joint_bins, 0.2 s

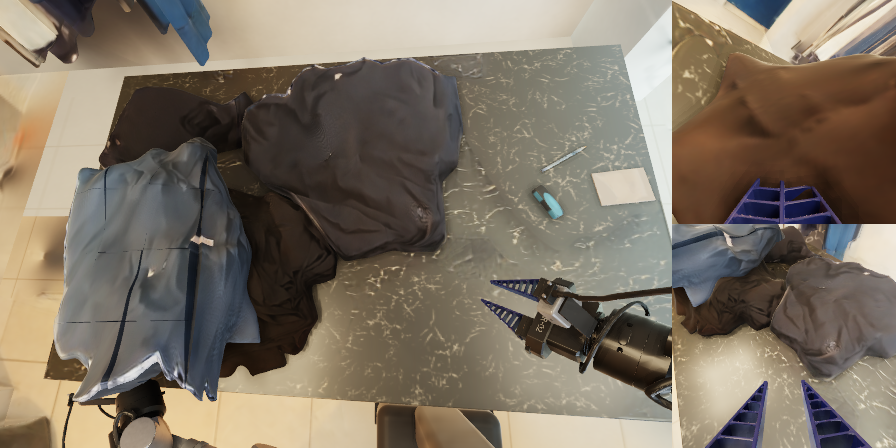R joints 22 -149 -40 -137 -144 -6 -109, 363 19 276, 42 75 -52, 87 -49 0, 35. L joints -7 40 78 -49 71 39 109, 243 852 61, 68 67 -30, 63 -32 71, 0. Camera 296 205 896, 29 13 -95, 4 -99 -13

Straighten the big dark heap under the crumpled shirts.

128 128 128 128 128 128 128 90 129 123 126 118 123 128 120 0
